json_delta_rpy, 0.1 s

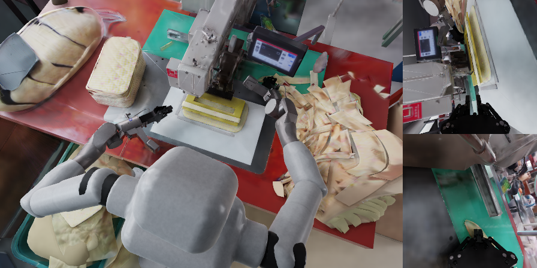R 713 -102 17, 81 29 -51, 58 -36 73, 0. L 397 244 68, 77 -60 -21, -16 13 -98, 13. Camera -20 -46 1050, 34 12 -93, 34 -94 0

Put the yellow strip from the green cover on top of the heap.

{"right": {"position": {"x": -0.3, "y": 1.4, "z": 0.0}}, "left": {"grip": 0.20}}
